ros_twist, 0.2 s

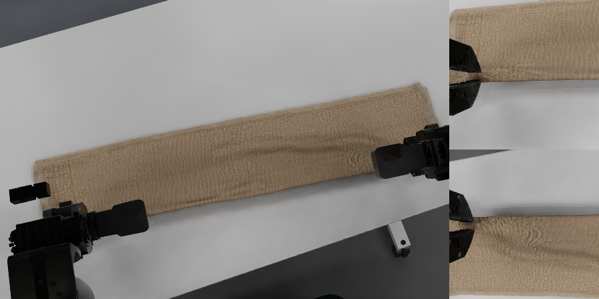R 375 -391 52, 26 -2 -97, 96 -10 26, 9. L 432 208 53, 26 -3 -96, -96 9 -27, 9. Camera 147 41 1084, 32 -10 -94, -31 -95 0

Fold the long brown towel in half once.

right_twist: {linear: {x: 0.036, y: -0.006, z: 0.163}, angular: {x: 0.05, y: 0.58, z: 0.01}}
right_gripper: {position: 0.000}
left_twist: {linear: {x: 0.027, y: 0.001, z: 0.156}, angular: {x: 0.02, y: 0.57, z: 0.03}}
left_gripper: {position: 0.000}
